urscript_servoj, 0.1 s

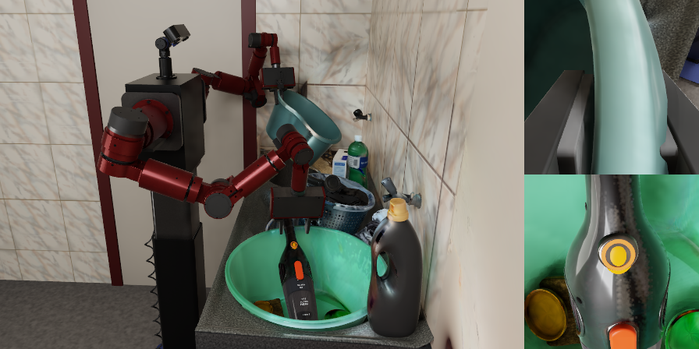R joints 159 -96 82 59 32 -124 108, 464 -327 196, -6 34 -94, 99 16 -1, 67. L joints -157 -49 115 -113 -94 119 5, 369 415 436, 13 -35 -93, -93 -36 0, 13. Camera 490 -1494 791, -10 93 -34, 99 10 0
servoj([2.7775, -1.6715, 1.4265, 1.0284, 0.5536, -2.1706, 1.8845]) # right
rq_move(36) # right
servoj([-2.7366, -0.8582, 2.0080, -1.9651, -1.6365, 2.0805, 0.0933]) # left
rq_move(212) # left

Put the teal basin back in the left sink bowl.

servoj([-2.7420, -0.8730, 2.0253, -1.9660, -1.5676, 2.0768, -0.0980]) # left
rq_move(255) # left
